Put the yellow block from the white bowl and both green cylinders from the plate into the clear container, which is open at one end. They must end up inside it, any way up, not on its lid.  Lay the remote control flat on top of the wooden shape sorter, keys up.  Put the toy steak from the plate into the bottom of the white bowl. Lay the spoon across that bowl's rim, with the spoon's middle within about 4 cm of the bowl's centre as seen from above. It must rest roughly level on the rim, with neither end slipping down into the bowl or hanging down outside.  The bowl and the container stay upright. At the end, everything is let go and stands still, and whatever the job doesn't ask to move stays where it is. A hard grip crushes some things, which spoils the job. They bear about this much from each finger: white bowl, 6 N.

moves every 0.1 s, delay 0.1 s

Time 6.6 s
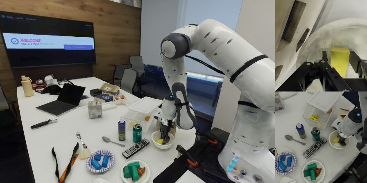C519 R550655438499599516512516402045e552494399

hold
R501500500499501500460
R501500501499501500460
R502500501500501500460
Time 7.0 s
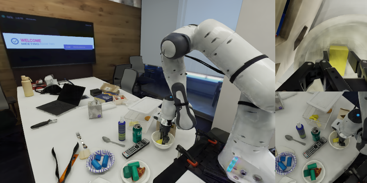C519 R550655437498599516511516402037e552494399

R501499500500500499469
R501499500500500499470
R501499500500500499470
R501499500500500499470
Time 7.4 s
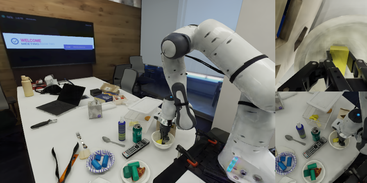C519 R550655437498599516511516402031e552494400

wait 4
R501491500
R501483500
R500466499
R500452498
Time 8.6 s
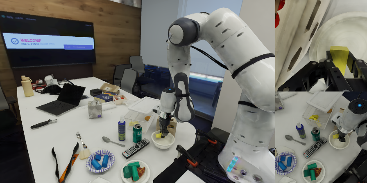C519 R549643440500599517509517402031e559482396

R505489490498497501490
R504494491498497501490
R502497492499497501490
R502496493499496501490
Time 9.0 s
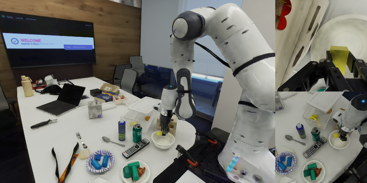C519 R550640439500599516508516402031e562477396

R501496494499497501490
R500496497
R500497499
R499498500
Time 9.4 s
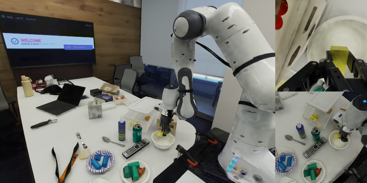C519 R550639437499599515511515402031e563477396

hold
R498501500
R498501500
hold
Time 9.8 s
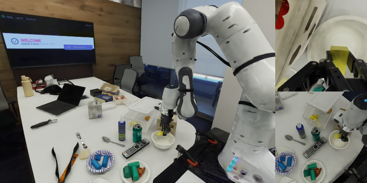C519 R550638437499599515511515402031e564476395

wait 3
R499498501501503500490
R498495502501506500490
R496489503501513501490
R493483504501520501490
R492478504501525501490
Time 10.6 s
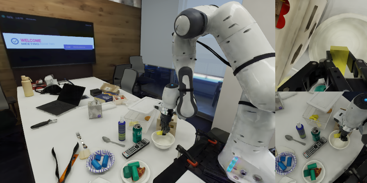C519 R549637438497599516504516401031e565474395

R492475504500528501490
R492474504500529501490
R492474503500530501490
R491476504500530501490
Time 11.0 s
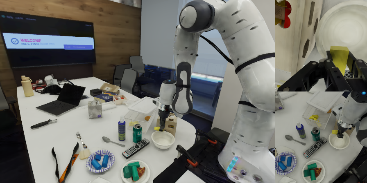C519 R545631441498598518482517403031e568470392

R490477503500530500490
R488480503500530500490
R486481504500530500490
R483483506501530501490
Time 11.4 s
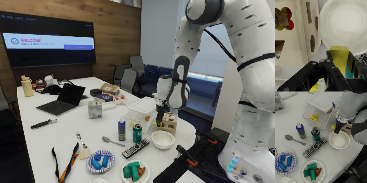C519 R542624444500598519456517412031e571466388

R481485509501530501490
R480488511501529501490
R480489512501529500490
R480491514501530500490
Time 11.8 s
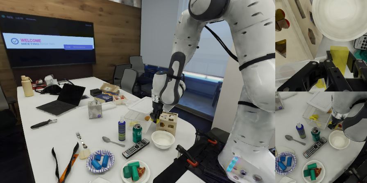C519 R537620446502598520434516427031e571463384

R479493514501530500490
R478495515502530501490
R478497515502530501490
R478501516502529501490
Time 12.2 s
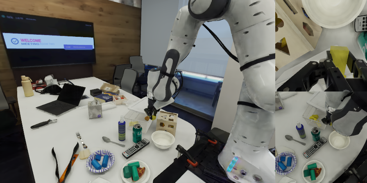C519 R531616451504598520416514448031e569463382

R478504517502529500490
R477507518502529500490
R476508518503530500490
R476509518503530501490
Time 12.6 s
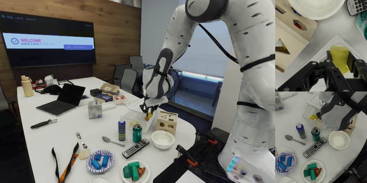C519 R526614455506598521405512472031e565465380

R476510518503529501490
R476511518503529501490
R476511519503529501490
R476511519503528501490
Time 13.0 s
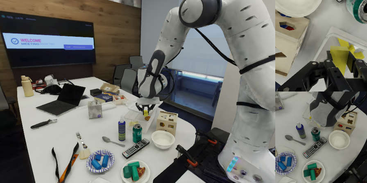C519 R520614460508597522400508499031e560469380

R477511517503526500490
R480511513503522500490
R482511511502519499490
R485510508502516499490
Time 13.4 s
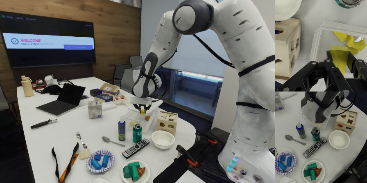C519 R515615465510597523402505522031e555473380

R486509507502515499490
R486508506502514499490
R488508504501511499490
R488508503501511499490
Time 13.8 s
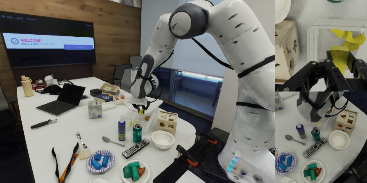C519 R513616468511596524406503533031e552476380

R488508504501511499490
R489507502500509499490
R490507500500507499490
R492506498500505499490
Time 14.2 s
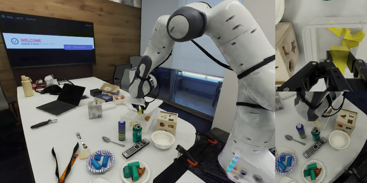C519 R511617470512596524408501540031e550478380

R493506497500504498490
R493506497499504498490
R493506497499504498490
R493505497500503498490
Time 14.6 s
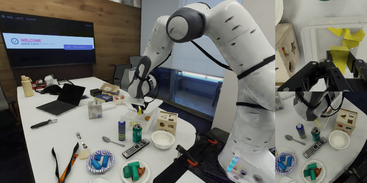C519 R511617470513596524409502541031e550479379

R495504499
R498503500
hold
R502499501
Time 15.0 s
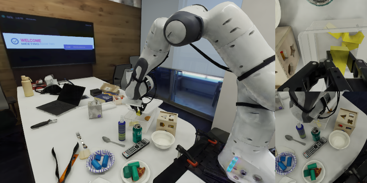C519 R509619469515596524410503543031e547481378

R503498501
R501498500
R500498498
R500499498
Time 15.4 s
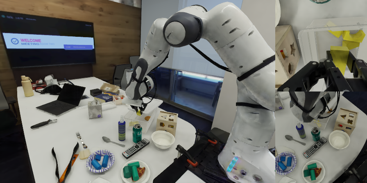C519 R510619470515596524410503543031e547481378

R500499498
R500499498
R500499498
R500499498
R500499498
R500499498
R500499498
R500499498
R501499499
R502499499
R502500499
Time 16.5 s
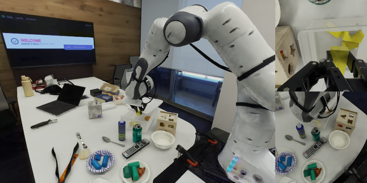C519 R509618469515596524410503544031e547481378

R502500499
R502500499
hold
hold
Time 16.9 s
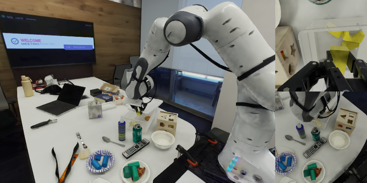C519 R510618469515596523410503544031e548481378

hold
hold
hold
hold
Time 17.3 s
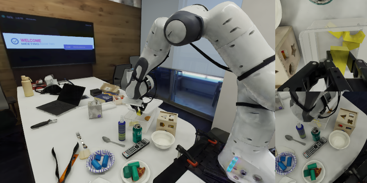C519 R510618469515596523410503543030e548481378

R500507502
R501514505
R502528510
R504541516500499500490
R502543519
R501548524
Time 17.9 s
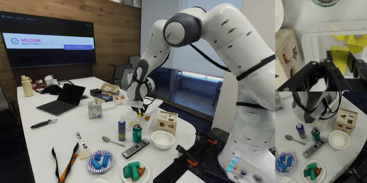C519 R512623469515597521410505543030e547483381

R499551527
R497546526
R497549527
R497551528
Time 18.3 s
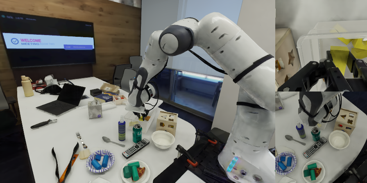C519 R515634473516597521410506542030e545491387

R495544524
R495538522
R494533519
R493526516
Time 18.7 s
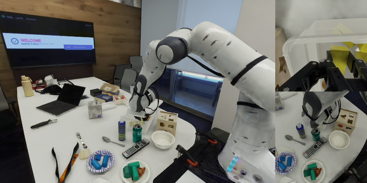C519 R516644477516596521410506543030e544499392

R493522514
R493517512
R493514510
R493513509502500501514
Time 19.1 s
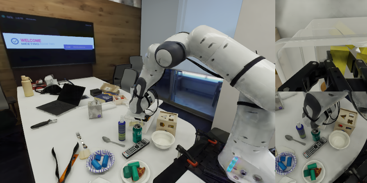C519 R516647479516596521410506542030e543502393

R494512508502500501513
R495511507502500501513
R497509505501500500507
R499505504
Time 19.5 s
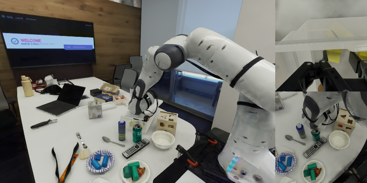C519 R514650480515596522410504543044e543505394

R500500503
R501497502
R502496500
R502497499
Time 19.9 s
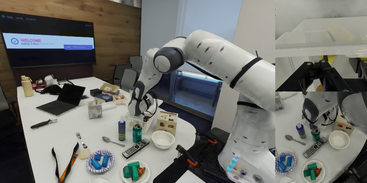C519 R514651481515596523410504543044e542507394

R502497498
R502498497
R500489494
R498481490
R495462483
R494446474
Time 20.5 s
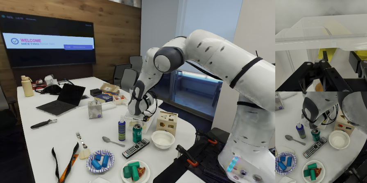C519 R512648482514596524409503542044e542504392

R495434466
R496429461
R500437458
R504447457
